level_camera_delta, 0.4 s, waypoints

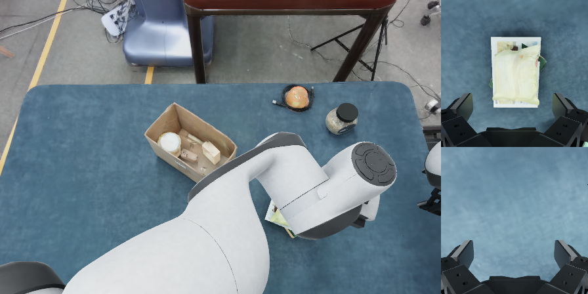R 498 666 172, 0 100 1, -38 0 -92, 85. L 217 703 140, -1 100 2, -38 1 -92, 85. Camera 866, 0 92 39, 100 0 0

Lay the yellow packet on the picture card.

R500500500500500500501 L499493498499500500500
